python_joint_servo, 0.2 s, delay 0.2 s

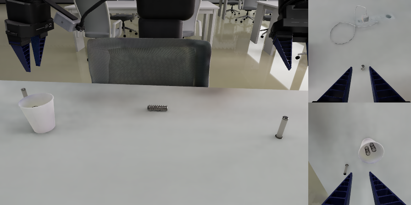R joints -90 -67 94 -92 91 -72 50, 405 -312 159, -1 -13 -99, 100 -4 0, 39. L joints 5 66 -11 -126 27 41 52, 420 301 172, 77 -16 -62, -21 -98 0, 39. Camera 884 7 334, -87 -5 -49, -5 100 0
right.servo_j([-1.577, -1.172, 1.643, -1.605, 1.589, -1.263, 0.866])
right.gripper.move(0.039)
left.servo_j([0.091, 1.145, -0.185, -2.204, 0.470, 0.718, 0.902])
left.gripper.move(0.039)

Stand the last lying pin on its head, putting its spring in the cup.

right.servo_j([-1.422, -1.457, 1.588, -1.746, 1.254, -0.955, 0.497])
right.gripper.move(0.040)
left.gripper.move(0.040)
